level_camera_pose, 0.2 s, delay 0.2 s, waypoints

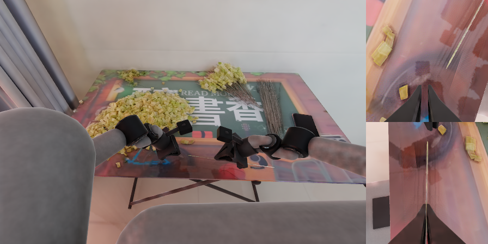R 123 538 343, -70 71 11, 15 0 99, 1. L -20 551 374, 50 86 14, 33 -3 -94, 7. Base. Camera 586, 0 72 69, 100 0 0
R531634336430571511515500599001 L495638343550586514533497406007 B500500500

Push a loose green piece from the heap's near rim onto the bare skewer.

R531634336430571510514500599000 L492638346547587516535498406024
